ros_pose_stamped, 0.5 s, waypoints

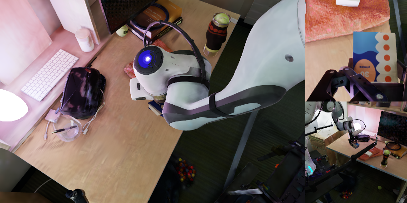R 617 72 134, 1 -29 -96, -99 -10 2, 73. Camera 413 351 804, 32 -32 -89, -69 -72 1
pose: {position: {x: 0.6171, y: 0.0716, z: 0.1338}, orientation: {x: 0.736, y: -0.661, z: 0.103, w: 0.105}}
gripper: {position: 0.0731}

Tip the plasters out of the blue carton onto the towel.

pose: {position: {x: 0.5840, y: 0.1367, z: 0.1366}, orientation: {x: 0.785, y: -0.616, z: -0.058, w: -0.032}}
gripper: {position: 0.0732}
